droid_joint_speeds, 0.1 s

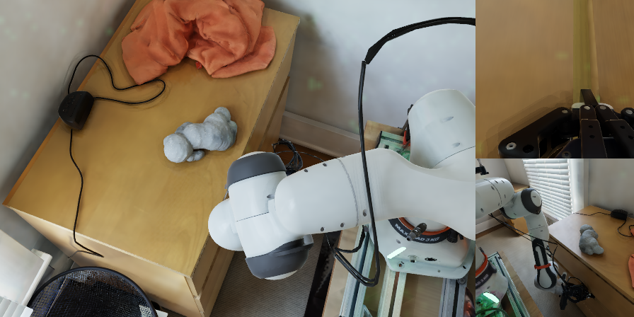R joints 33 94 -17 -108 -110 116 99, 395 -203 -265, 62 -74 -26, -41 -3 -91, 0. Camera 226 430 1001, 15 -44 -89, -94 -33 0

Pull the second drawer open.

[-0.16, -0.24, 0.05, -0.26, -0.23, 0.16, -0.31, 1.00]
